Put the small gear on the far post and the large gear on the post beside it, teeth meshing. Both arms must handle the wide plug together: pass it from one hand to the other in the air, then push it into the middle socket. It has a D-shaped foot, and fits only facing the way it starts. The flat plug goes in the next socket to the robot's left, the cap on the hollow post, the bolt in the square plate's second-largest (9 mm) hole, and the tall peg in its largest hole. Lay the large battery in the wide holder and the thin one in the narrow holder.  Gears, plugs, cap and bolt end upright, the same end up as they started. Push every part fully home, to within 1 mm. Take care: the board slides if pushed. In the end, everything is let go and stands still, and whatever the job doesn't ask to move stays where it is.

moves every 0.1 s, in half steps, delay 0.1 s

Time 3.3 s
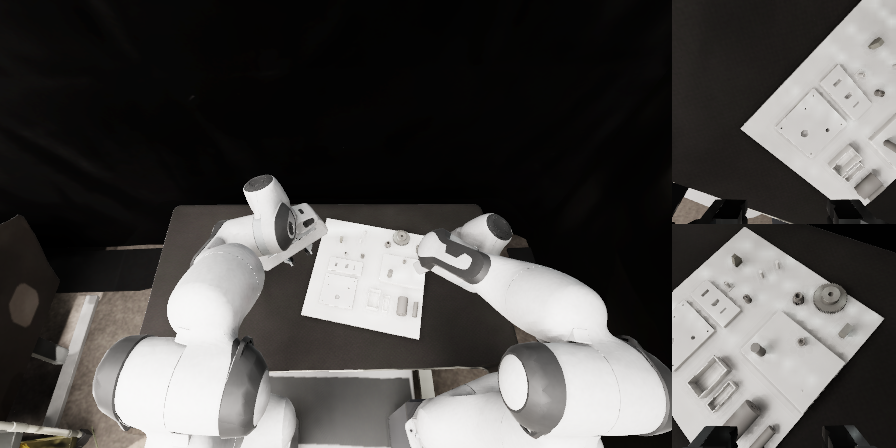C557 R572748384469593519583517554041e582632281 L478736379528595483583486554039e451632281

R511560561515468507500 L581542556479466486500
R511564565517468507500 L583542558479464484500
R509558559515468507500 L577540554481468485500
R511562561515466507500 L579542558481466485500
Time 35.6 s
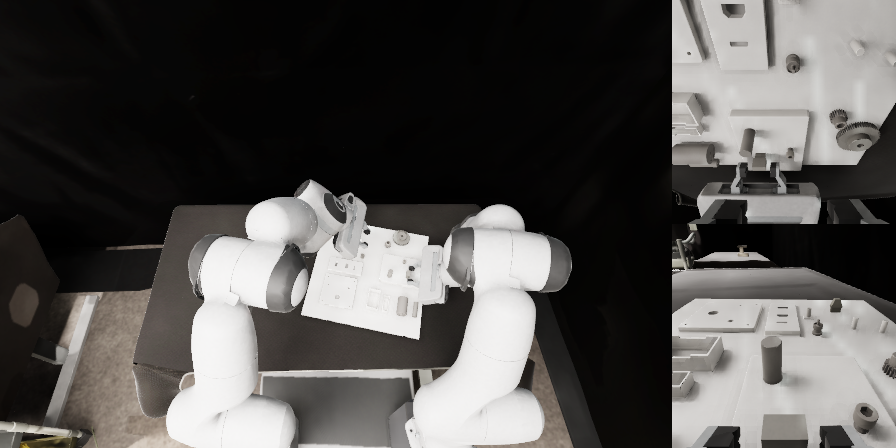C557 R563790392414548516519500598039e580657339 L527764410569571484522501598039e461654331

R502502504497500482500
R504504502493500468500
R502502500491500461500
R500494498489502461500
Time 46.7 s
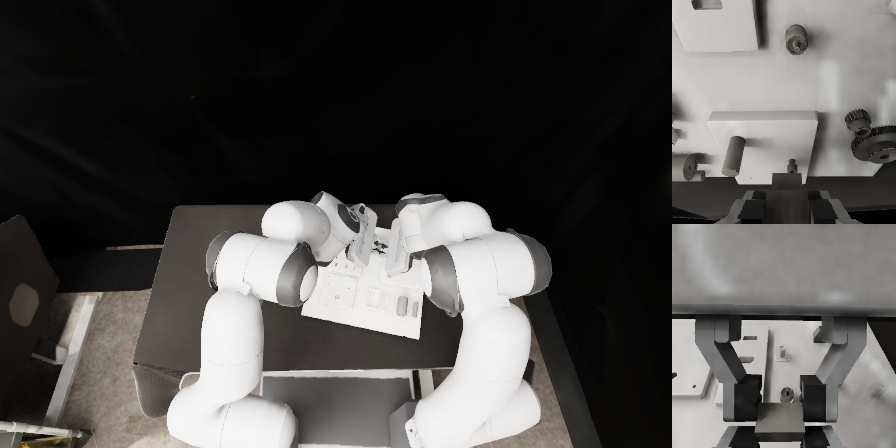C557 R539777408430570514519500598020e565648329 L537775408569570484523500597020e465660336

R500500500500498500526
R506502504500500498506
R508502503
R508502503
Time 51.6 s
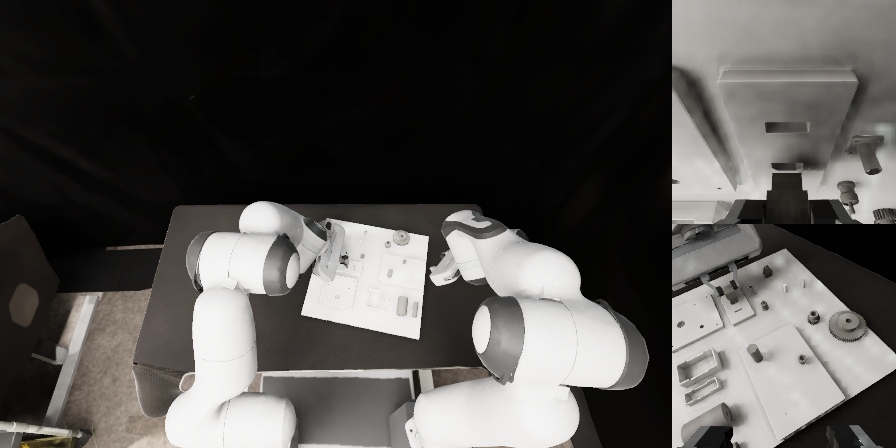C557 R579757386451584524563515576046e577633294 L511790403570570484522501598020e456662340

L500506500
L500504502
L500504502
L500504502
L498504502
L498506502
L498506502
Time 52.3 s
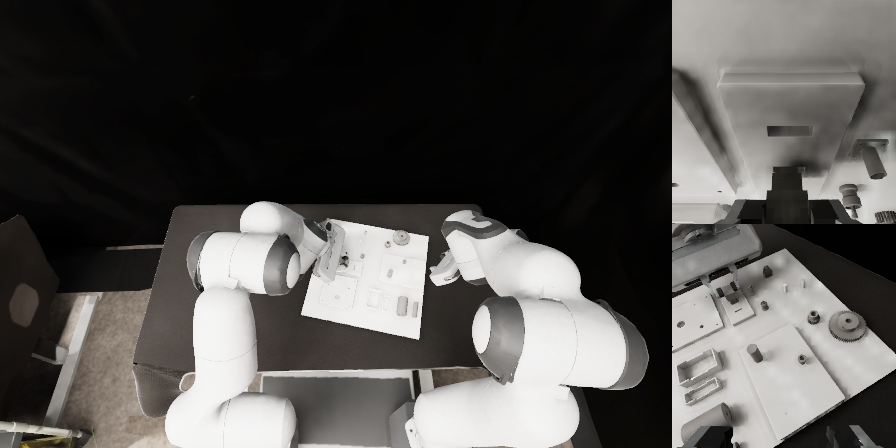C557 R579757386451584524563515576046e577633294 L511791402569570484522501598020e456662340

L500504500
L500504500
hold
hold
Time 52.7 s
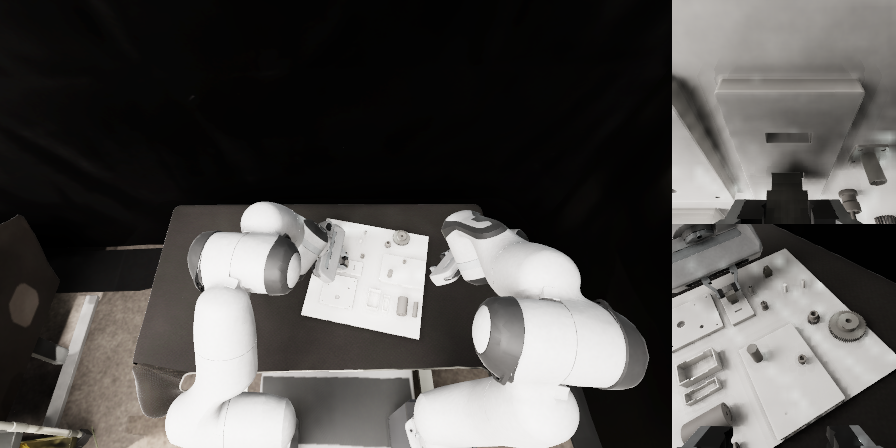C557 R579757386451584524563515576046e577633294 L511792403569571484522500598020e456663340

hold
hold
L500502500
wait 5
L500504502
L500508502
L500514500
L498518498
L498516498
L498516498
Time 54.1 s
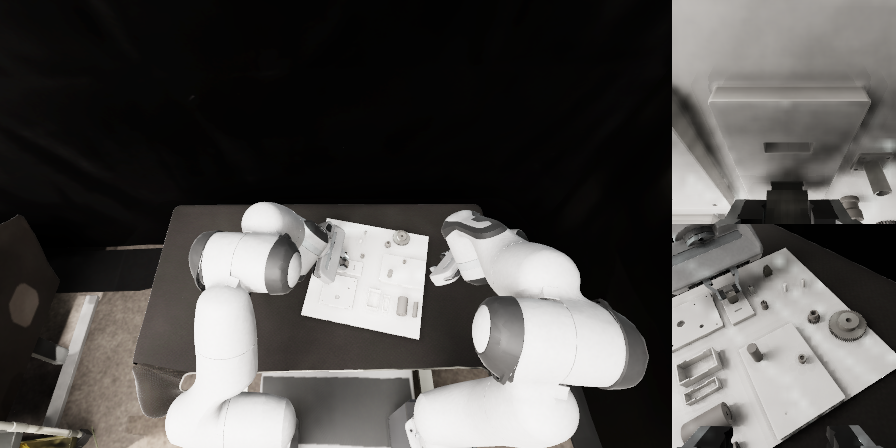C557 R579757386451584524563515576046e577633294 L511793403569571485522500598020e457664341

L496516496
L496512496
L496518494
L495524492
L495524492
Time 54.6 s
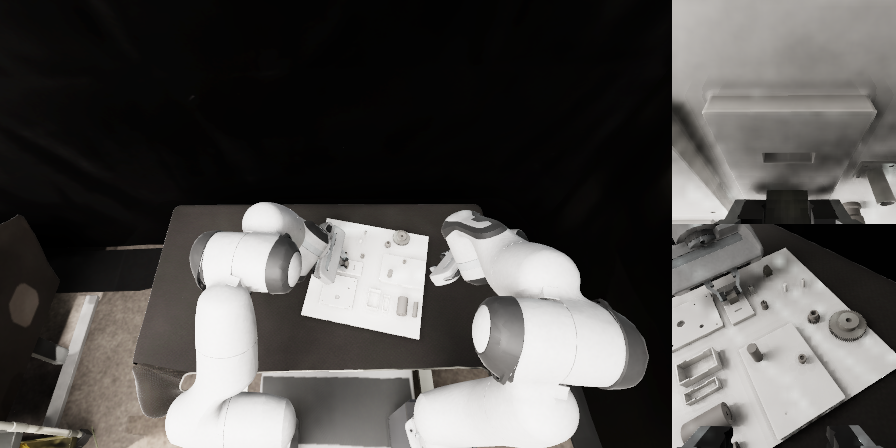C557 R579757386451584524563515576046e577633294 L511794403569571485522500598020e457664341

L500500500
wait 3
R500502500500500500483 L500500500500500500515
R500502500500500500483 L500500500500500500515
L500500500500500500515
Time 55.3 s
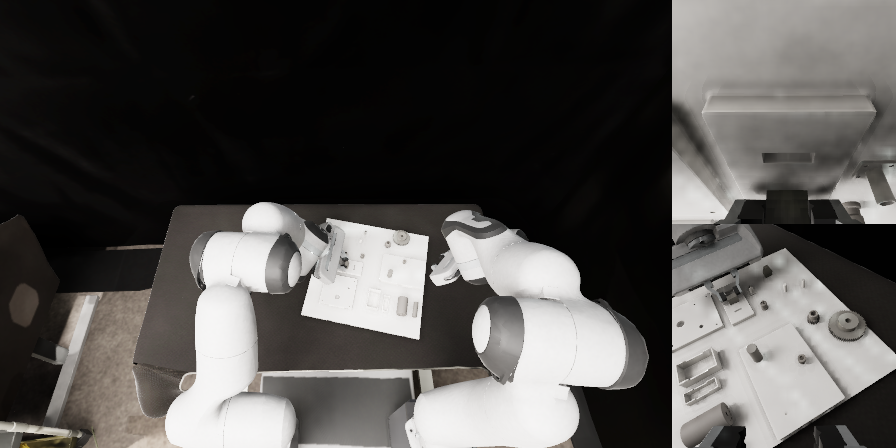C557 R579757386451584524563515576026e577633294 L511794403569571485522500598026e457664341

R500500500500500500509
hold
L500496500
L500496500
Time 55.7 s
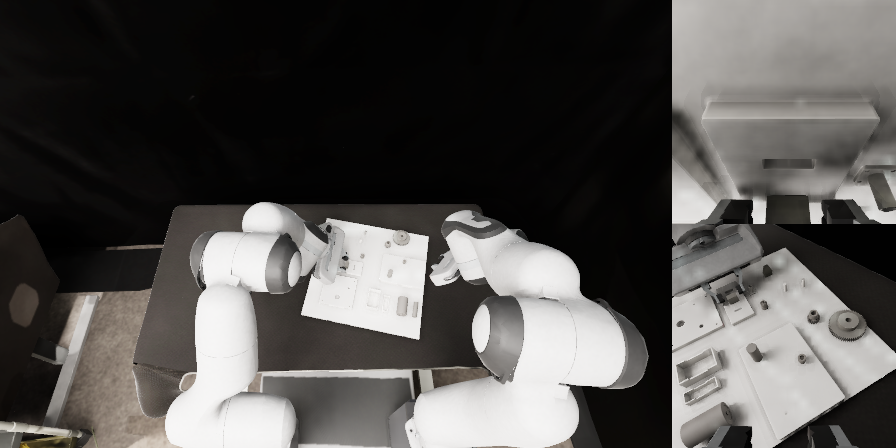C557 R579757386451584524563515576027e577633294 L511795403569571485521500598033e457664341

hold
L498474498
L494454498502504500500
L469440490506516506500
L444432480513528509500
R483506509498506498500 L421436466515538513507
R467512519494512496500 L404442456517544515507
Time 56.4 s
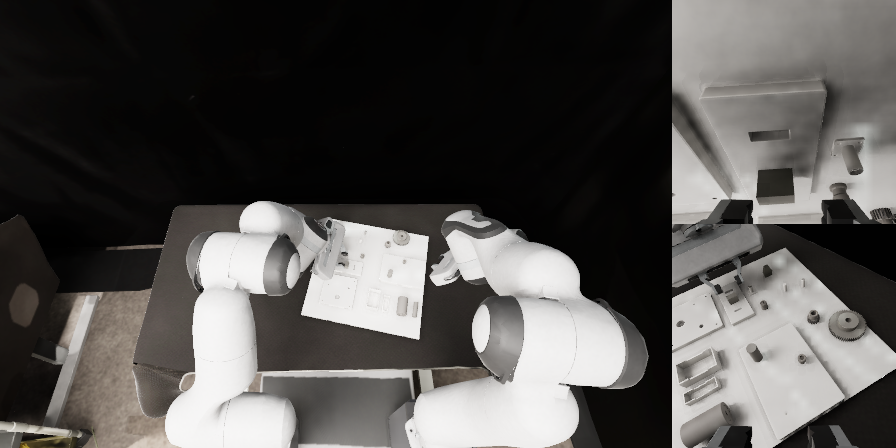C557 R579757386451584524563515576027e577633295 L508789404566573484528495596034e456661339

R442520533490522495500 L404450452515544515505
R425528544485530493500 L410454449515544513500
R425528544485530493500 L428460454511536511500
R423532546483532491500 L432462455511536511500
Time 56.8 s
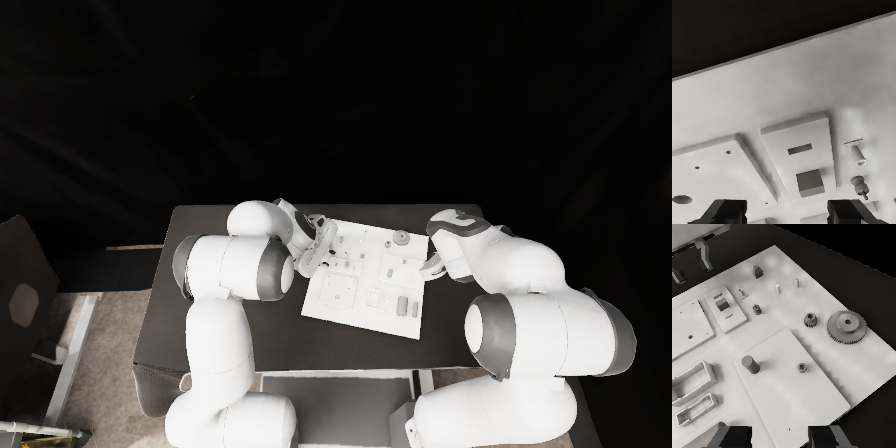C557 R572759390456587524570516570027e575634298 L496784402557579480547488588039e454655333

R426534548483534491500 L432464455511536511500
R432532548485532493500 L434466457509534509500
R430532550485534491500 L430464457509534511500
R428534552483534491500 L428464456511534511500
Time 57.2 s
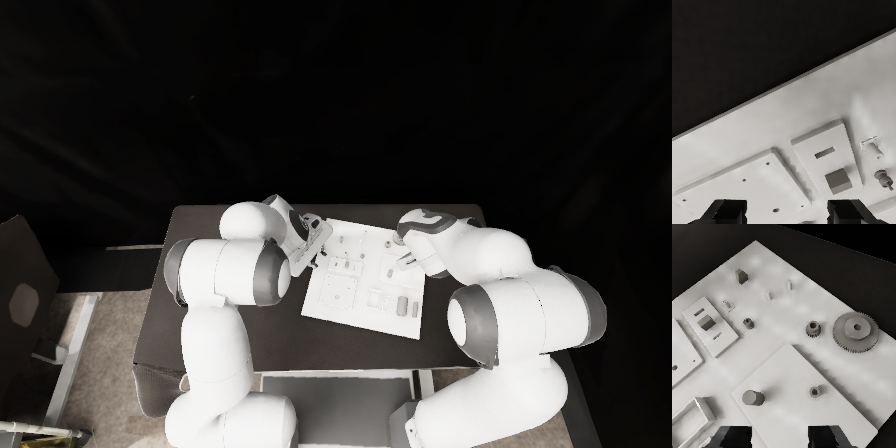C557 R560762396464590523580517558027e570636305 L488781399550584478561485578039e452651329

R434532549483532491500 L430464457511534511500
R430534552483534489500 L430462455511534511500
R430534554483534489500 L428462456511534511500
R434532551485534489500 L432464457509532511500
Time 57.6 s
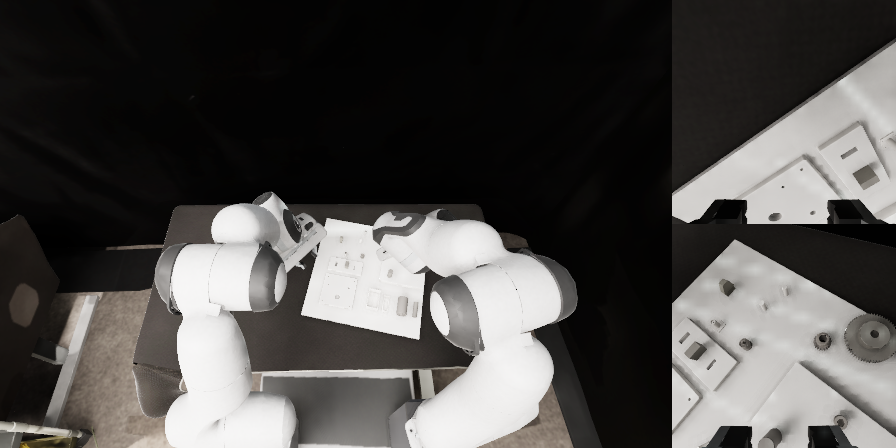C557 R549766402471593521588518544027e564639313 L479778397541588477573483566039e451648325

R432532552485534489500 L430464457511532511500
R434534553485536487500 L428464458511534511500
R440530553487534489500 L432466457511532511500
R436532555485534489500 L430466457511532511500
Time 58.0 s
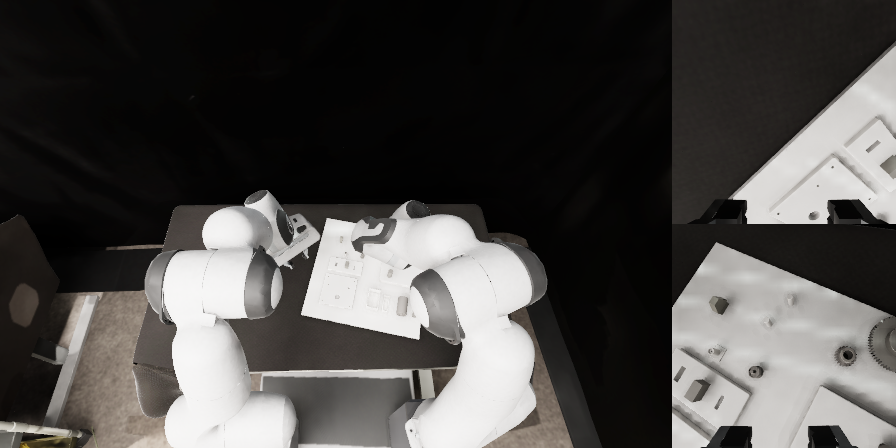C557 R538770408478596518595516528027e557643319 L471774395534591477583482553039e450644320

R434532555483534489500 L428466458513534513500
R440530553483532489500 L433468459513532513500
R436530555483532487500 L431468459515532513500
R434530557483534487500 L431470459515532513500
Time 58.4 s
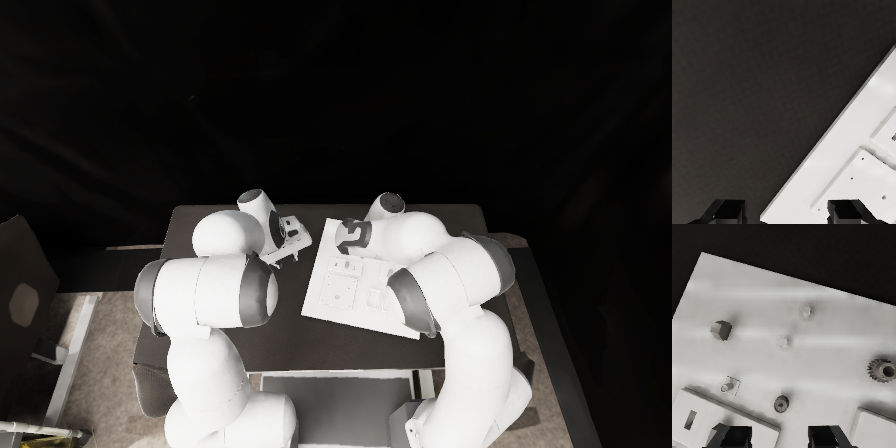C557 R527775414485598513598514512027e548649324 L462771393526594479591484538039e449641315

R438528555485532487500 L433472461515530513500
R436532557485532485500 L431470459515532513500
R437536559483532485500 L429468460515534513500
R444534555485530485500 L435470461515530513500
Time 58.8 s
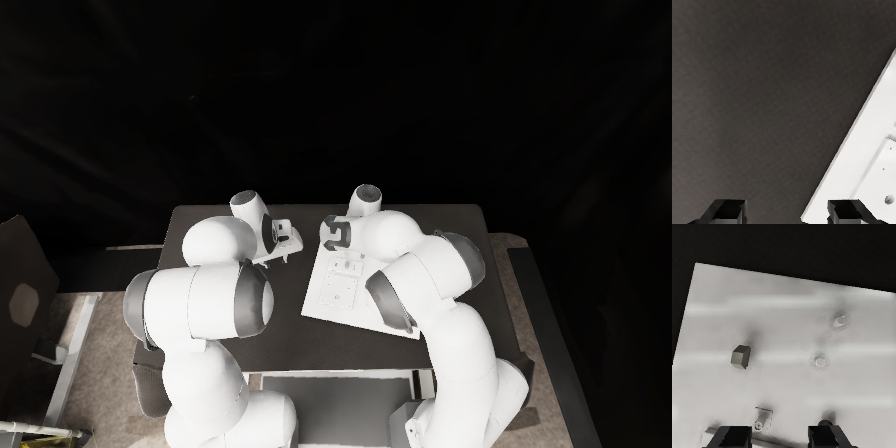C557 R516779420490599507599510496027e540657328 L453768390518597483597486522039e448639310

R452546552487526487500 L426468458517534513500
R462556547491522487500 L422466456517536515500
R477546538493516489500 L437472459513530511500
R488528529495512490500 L441472459513528511500
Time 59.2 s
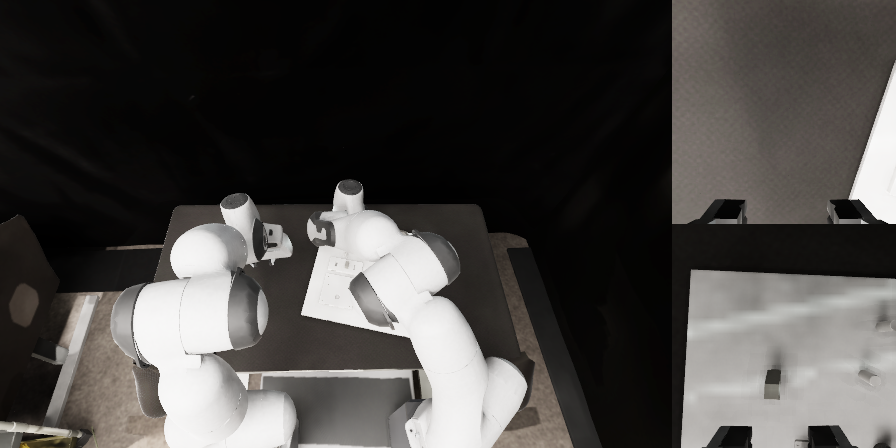C557 R508786425494600502599506484027e533666333 L444764388510599489599491504039e447636304

R498510520497508492500 L449476462513526509500
R501494516500504494500 L451478464511524509500
R505486512 L455480465509522509500
R507486509 L467486469507514507500
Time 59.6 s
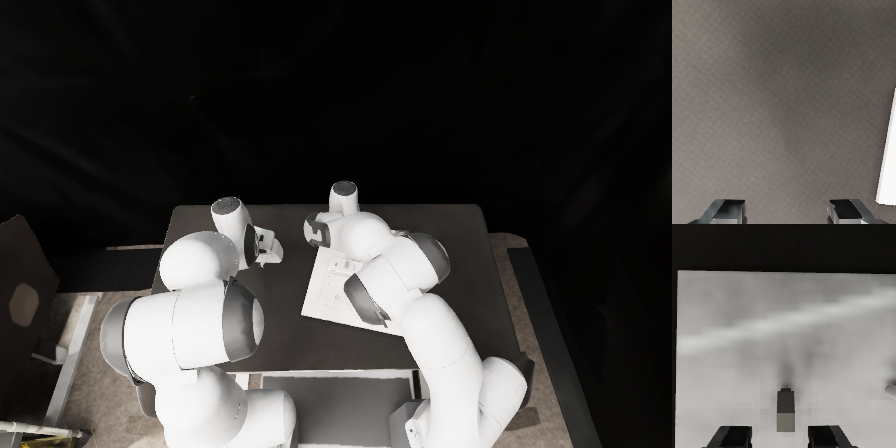C557 R506790427496600501598504482027e531670335 L437761387505600494599494492039e446635299

R507486507 L472488470506512506500
R506490506 L476490472504512506500
R502494502 L474490472504512506500
L472488472504512506500
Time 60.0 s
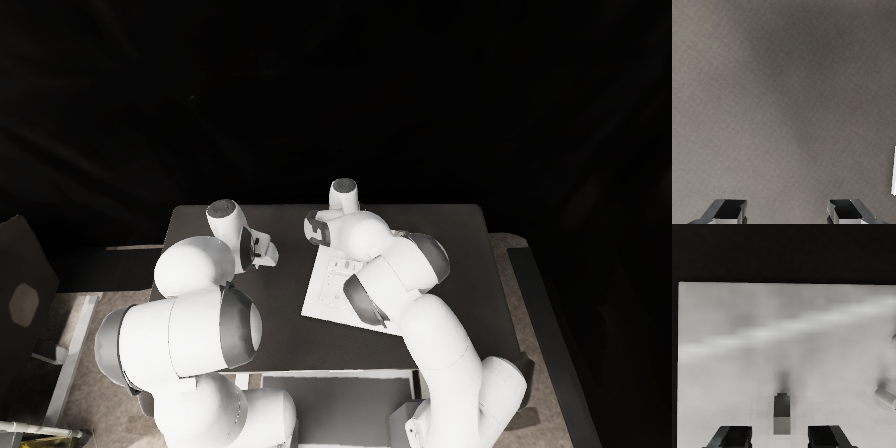C557 R507788428498600501598502481027e530670335 L434760386503600497599497485039e445634296

L472488472504510506500
L472488472504510506500
L478490474502508506500
L484494473502506504500
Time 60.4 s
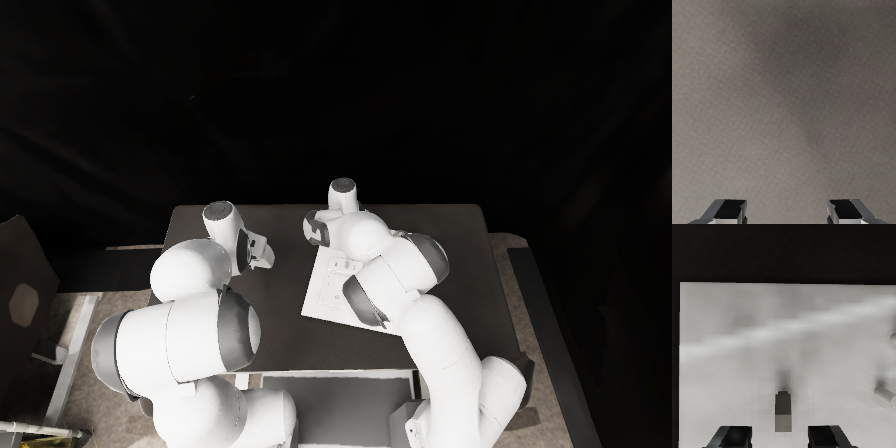C557 R507788428498600501598502481027e530670335 L431759385501600499598499481039e445634295

L488496475
L490496477
L490496477
L490496479
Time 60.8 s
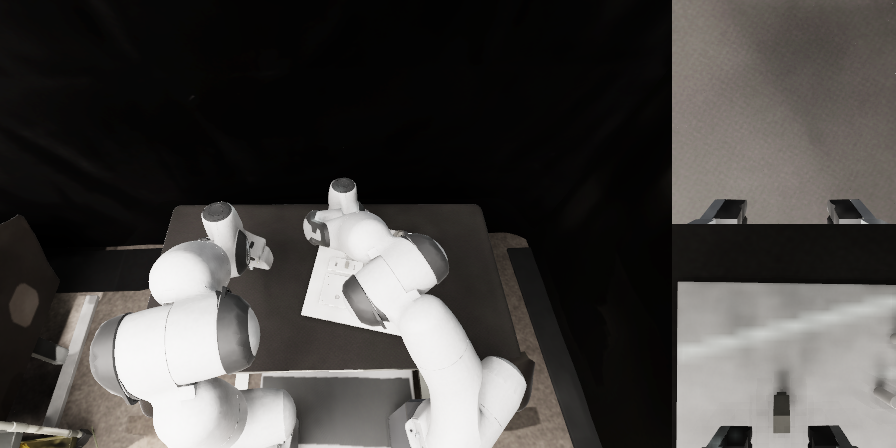C557 R507788428499600501598502481027e530670335 L430759384500600500598500479039e445633293

L492496481
L495496486
L499498492
hold
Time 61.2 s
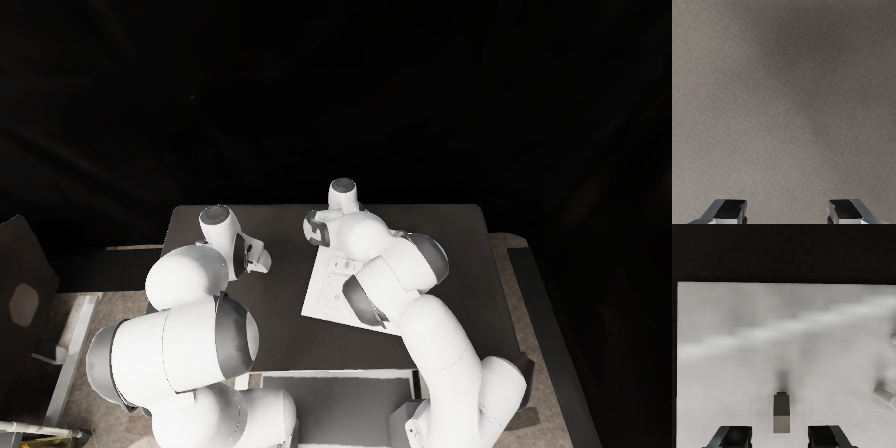C557 R507788428499600501598502481027e530670335 L429758382499600500598501479039e445633291

hold
L502502504
L502502504
L502502504
L502502504
L502502504
L500502504
L500502504
L500502504
L500502504
L500502504
L498502504
L498502504
L498502504
hold
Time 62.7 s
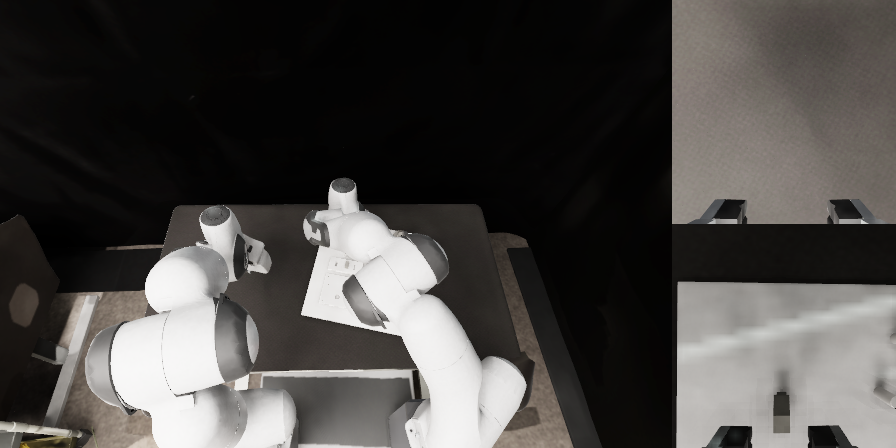C557 R507788428499600501598502481027e530670335 L429758382499600500598501478039e445633291

hold
hold
hold
hold
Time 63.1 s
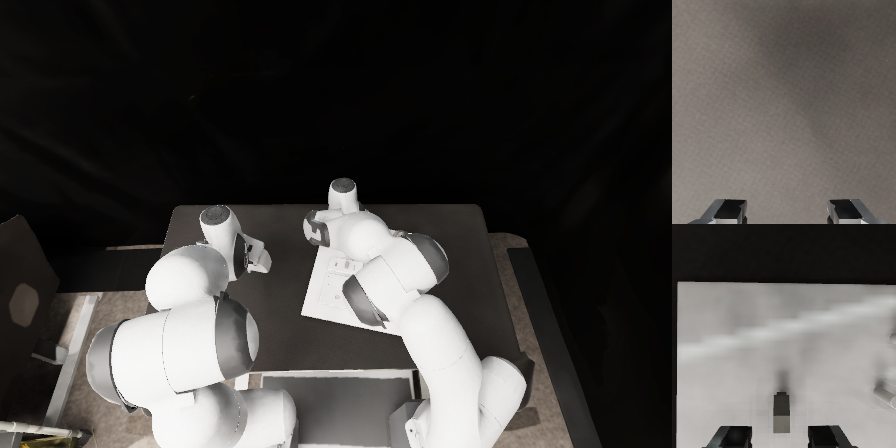C557 R507789428499600501598502480027e530671335 L429758382499600500598501478039e445633291

hold
R500508500
R502516502
R502522502500498502500
R500526502
R498528502
R496526502
R494526502
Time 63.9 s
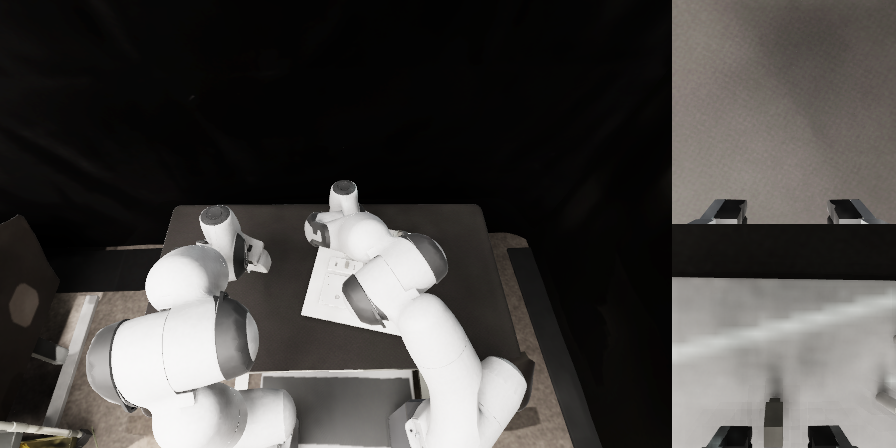C557 R508791428499600501598501480027e530672336 L429758382499600500598501478039e445633291

R492520505
R492514505
R493508507
R491504507
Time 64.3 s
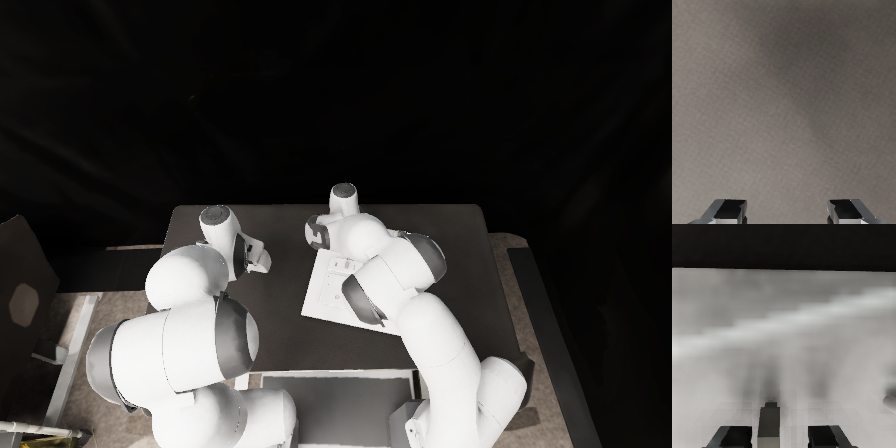C557 R508794428499600501598501481027e530673336 L429758382499600500598501478039e445633291

R491504507
R491504507
R493504507
R494504506
R496504504
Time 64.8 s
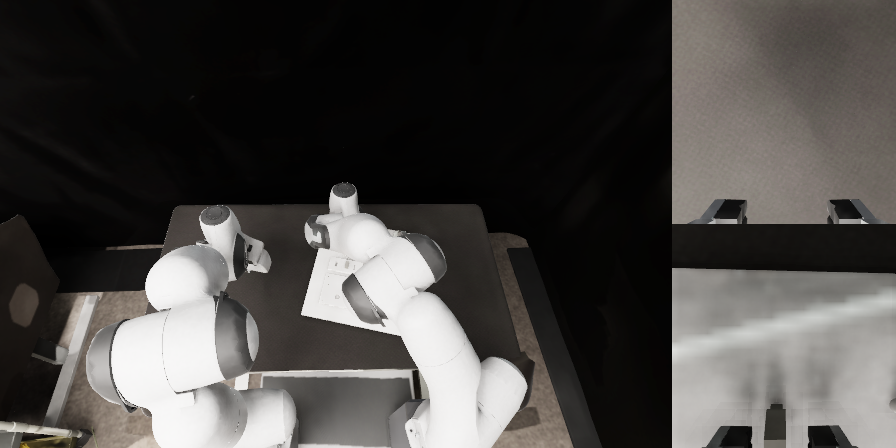C557 R507794428498600501598502481027e530673337 L429758382499600500598501478039e445633291

hold
hold
hold
hold
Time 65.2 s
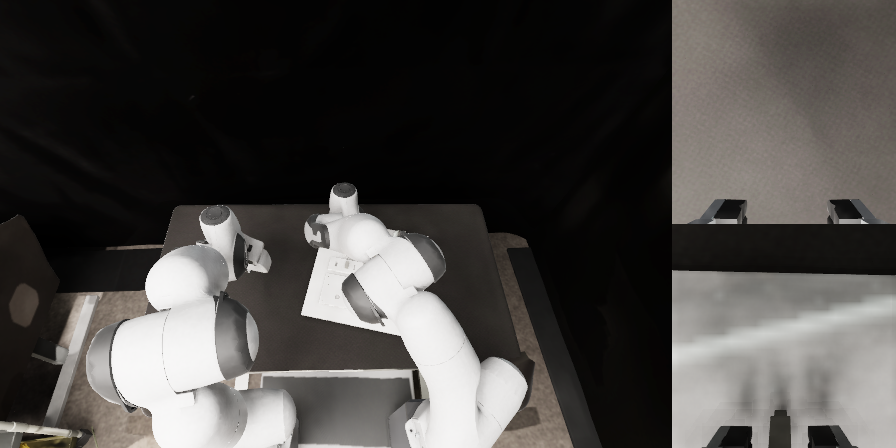C557 R507795429498600501598503481027e530674337 L429758382499600500598501478039e445633291

hold
R500498498500500498473
R500500500500500498473
R500500500500500498487
R502500498500500498492
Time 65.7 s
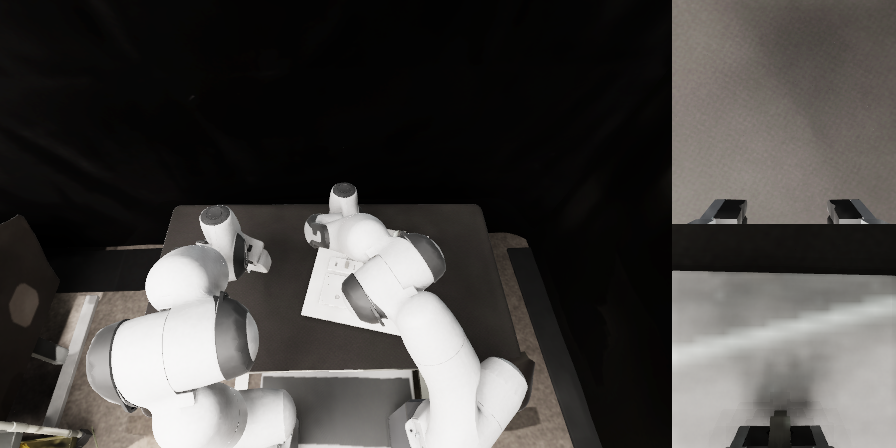C557 R507794429498600501598503481009e530674337 L429758382499600500598501478039e445633291

R502500498500500498492
R502500498500500498492
R499484492
R499468486
R495460458
R490454431
R493458418
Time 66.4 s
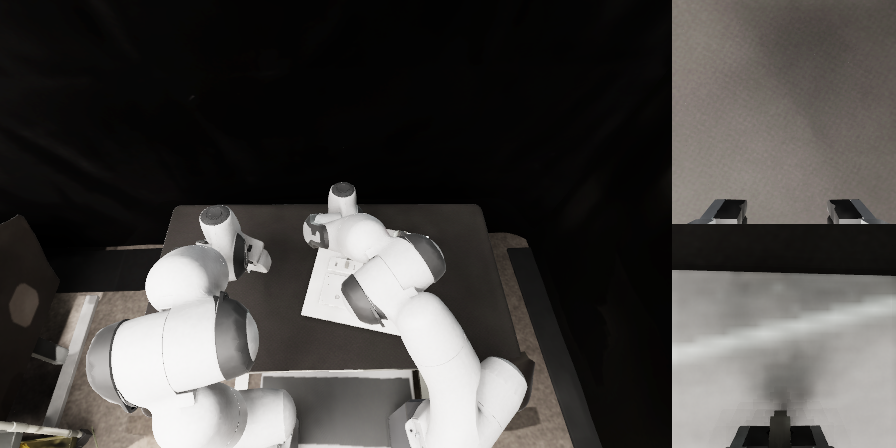C557 R505793428497600501598503482009e529673336 L429758382499600500598501478039e445633291

R497466408500504498492
R501472410500506498492
R505478415500506498492
R508482425502506498492
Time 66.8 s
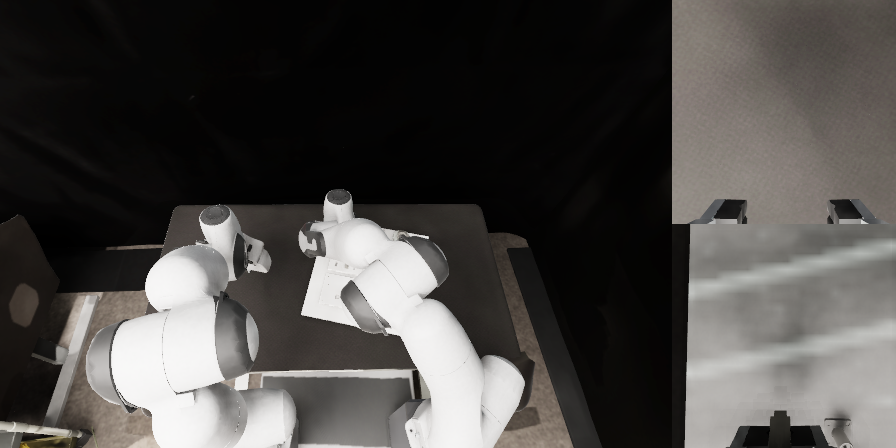C557 R502790418497600500598503483009e529667330 L429758382499600500598501478039e445633291

R509482439502506498492
R510488449
R509492457
R509496463
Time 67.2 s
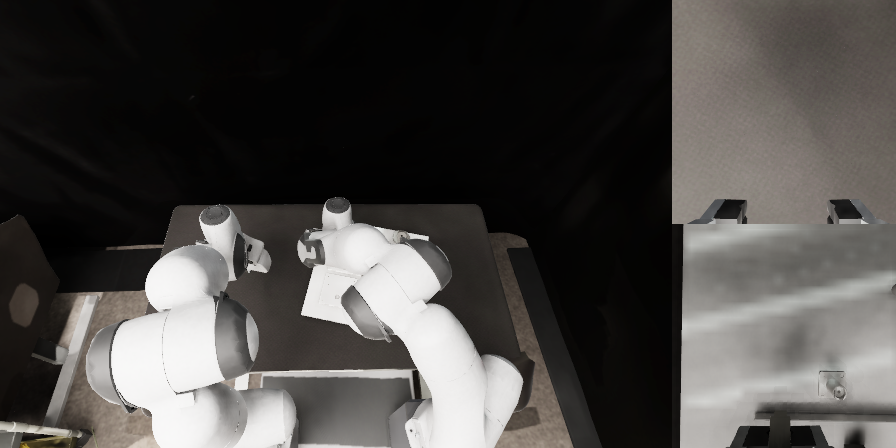C557 R502790411497600500598503482009e529663327 L429758382499600500598501478039e445633291

R507498465
R505500467
R501500468
R501498468
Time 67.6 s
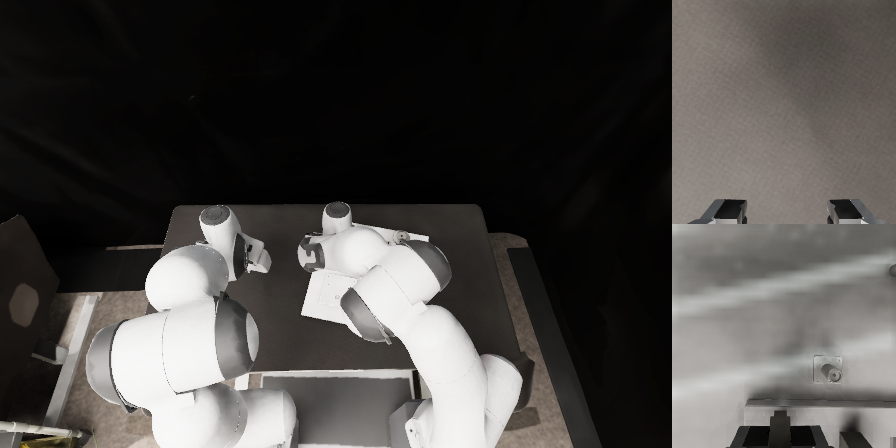C557 R502791408498600500598502482009e528663326 L429758382499600500598501478039e445633291

R500494474
R502492478
R503490482
R503488482
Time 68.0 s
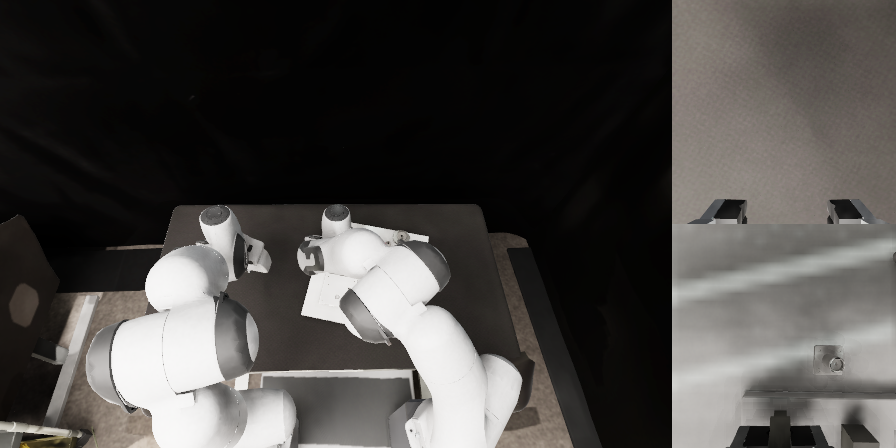C557 R502792407499600500598501482009e528663326 L429758382499600500598501478039e445633291

R503488482
R503488482
R501490484
R501492488
R502494494
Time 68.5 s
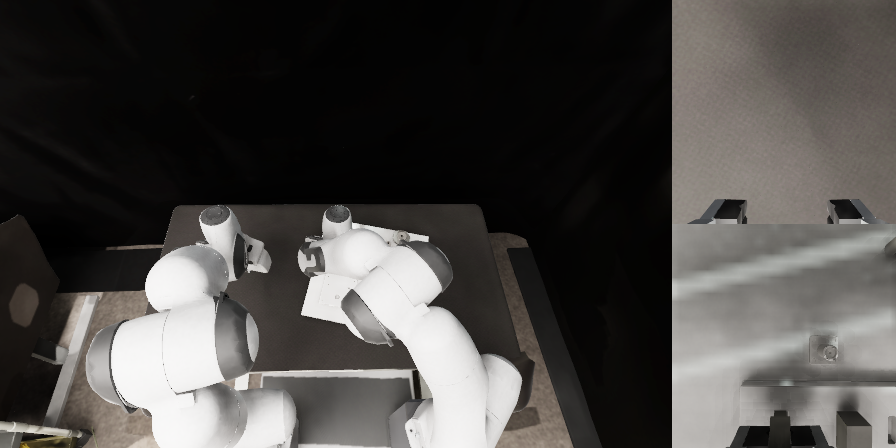C557 R502791405498600501598502480009e529661325 L429758382499600500598501478039e445633291

hold
hold
R500504504
R500504504
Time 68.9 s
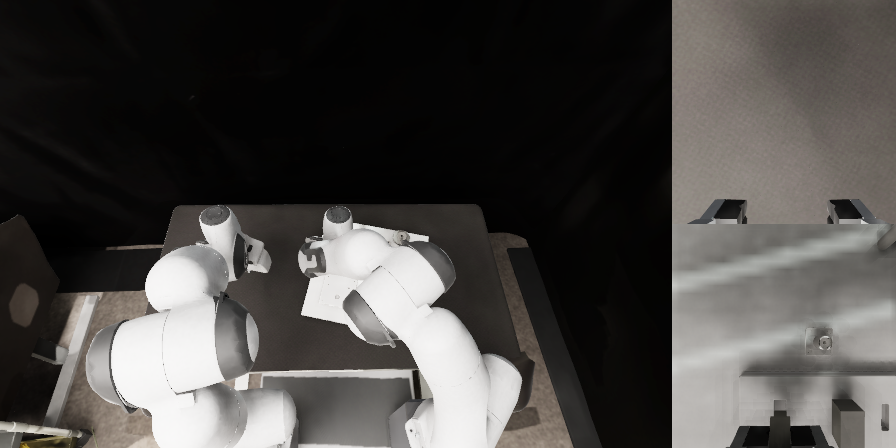C557 R502790404498600501598503480009e529660324 L429758382499600500598501478039e445633291

R500504504
R500504504
R500504504
R500504504
R500504504
R500504504
R500504504
R500504504
R498502504
R498502504
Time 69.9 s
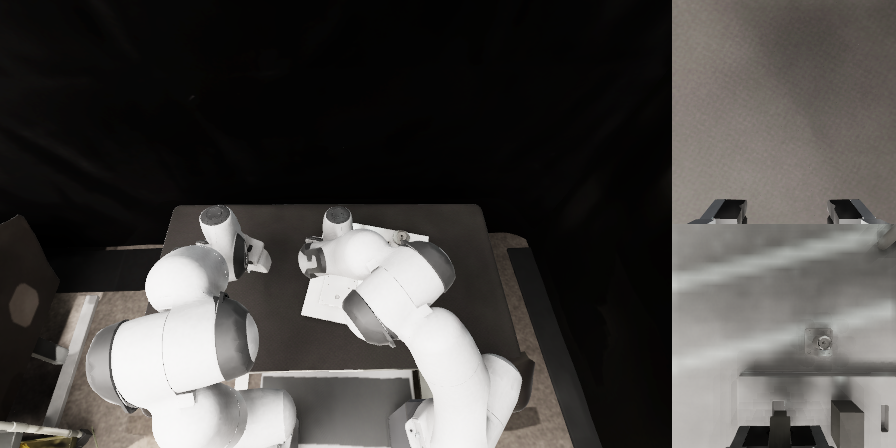C557 R502791404498600501598502480009e529660324 L429758382499600500598501478039e445633291

R498500504
hold
hold
hold
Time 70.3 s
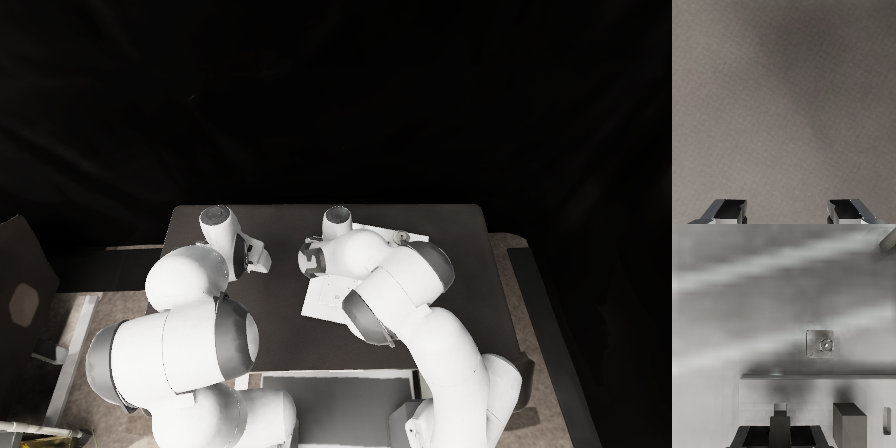C557 R502791404498600501598502480009e529661324 L429758382499600500598501478039e445633291

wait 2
R500504500
R500506500
R500506500
R498506500
R498504500
R498504500
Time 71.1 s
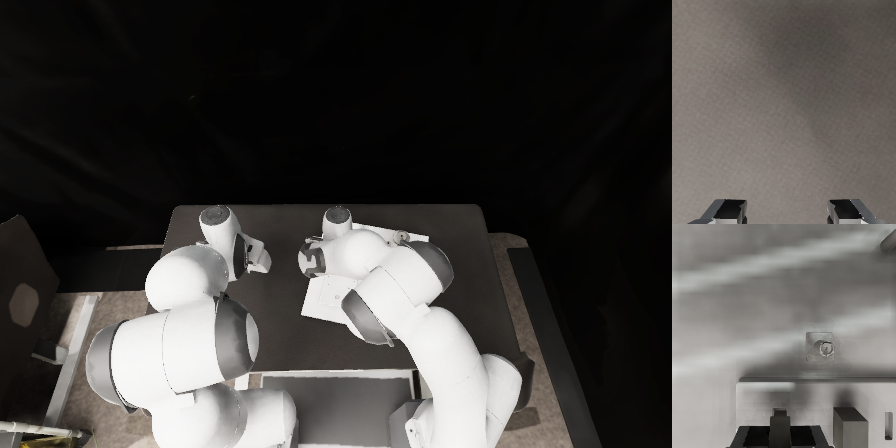C557 R502792405498600501598502480009e529661325 L429758382499600500598501478039e445633291

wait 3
R496502498
R496502498
R498502498
R498502500
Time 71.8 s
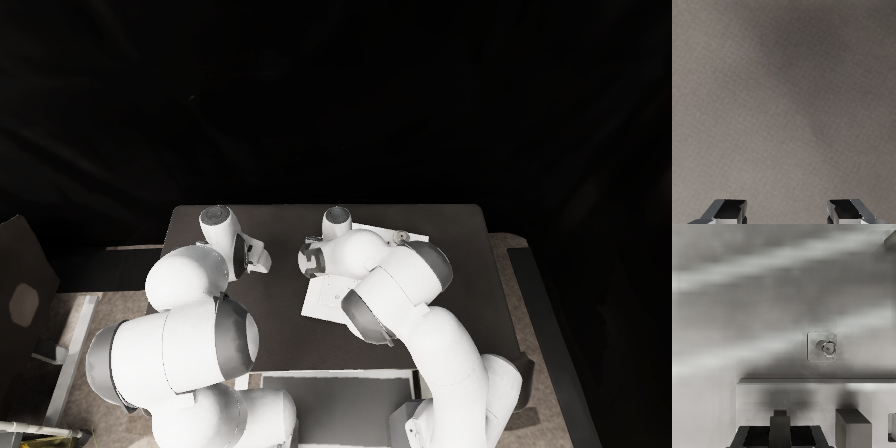C557 R502792404498600501598502480009e529662325 L429758382499600500598501478039e445633291

R500502500
R500502500
R500502500
hold
R500502500
hold
R500504500
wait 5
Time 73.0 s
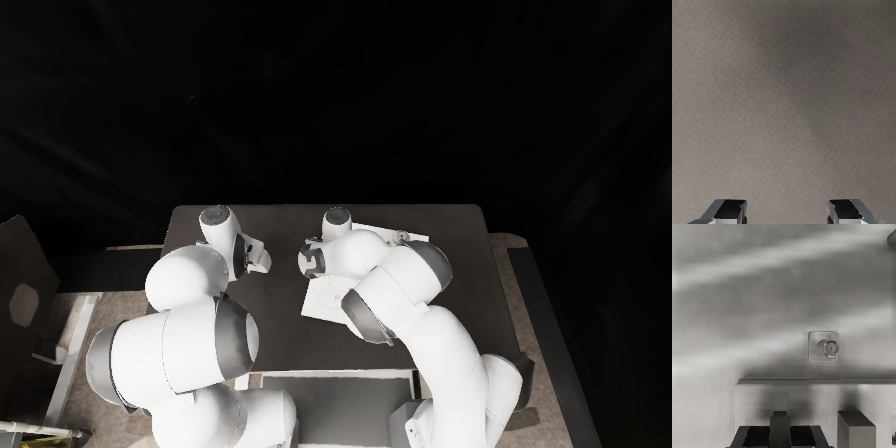C557 R502793404498600501598502480009e529662325 L429758382499600500598501478039e445633291

R498502502
R498506502
R498510500
R500516498
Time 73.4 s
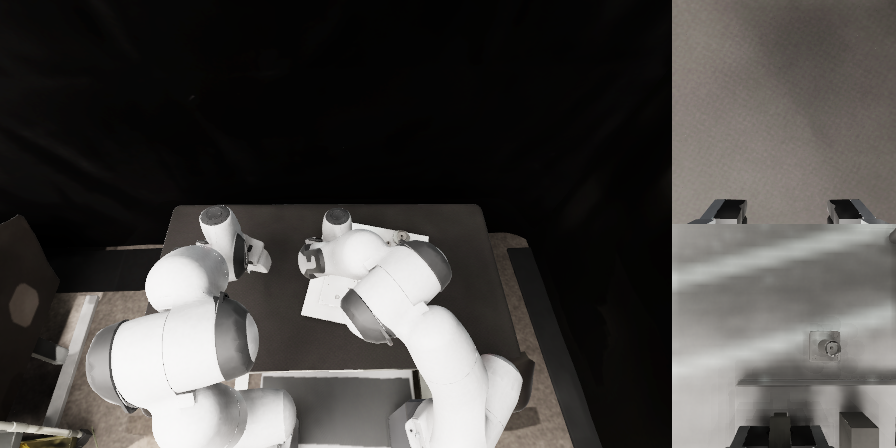C557 R502793404498600501598502479009e528662326 L429758382499600500598501478039e445633291

R500514498
R502516498
R502516496
R502516496
